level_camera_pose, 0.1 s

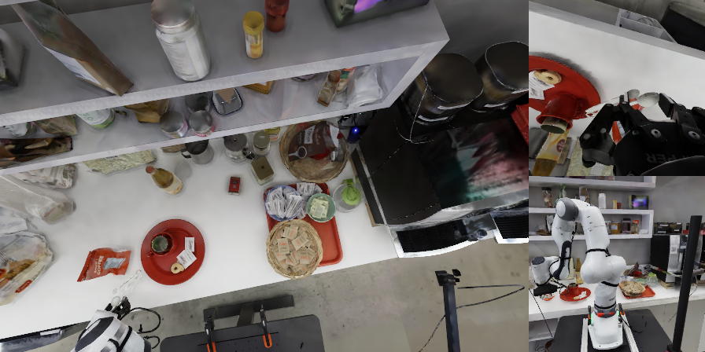R -526 1114 -185, -16 90 40, -91 2 -41, 54. Camera 1209, 1 97 25, 100 -1 0
R368778204484590540409502459054

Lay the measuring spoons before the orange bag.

R361792200480589541410500456014
